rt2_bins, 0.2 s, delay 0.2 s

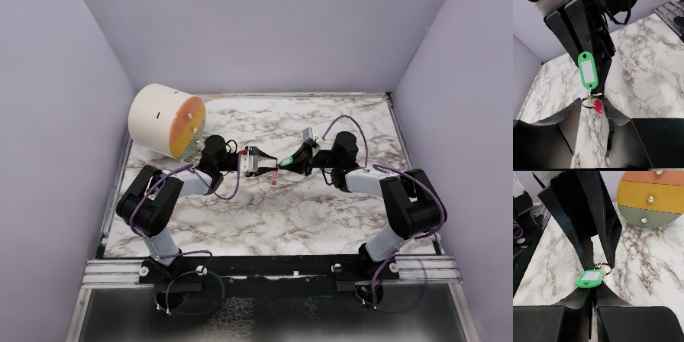R 289 -46 187, 3 100 -1, 100 -3 -3, 2. L 291 -16 190, -2 -100 0, -91 2 -41, 29. Camera -173 44 954, 50 -1 -87, -2 -100 0

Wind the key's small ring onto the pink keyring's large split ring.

0 129 128 129 129 125 126 255 129 128 129 147 132 128 202
